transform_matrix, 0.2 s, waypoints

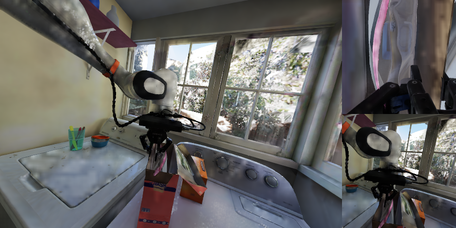R 604 -286 196, -2 1 -100, -45 89 2, 22. Camera 263 -471 418, 92 37 -8, 38 -91 17
matrix: -0.893 -0.449 -0.019 0.604 -0.450 0.893 0.014 -0.286 0.011 0.021 -1.000 0.196; gripper: 0.022

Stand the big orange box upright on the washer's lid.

matrix: -0.901 -0.434 -0.004 0.604 -0.434 0.901 0.002 -0.283 0.003 0.003 -1.000 0.195; gripper: 0.000
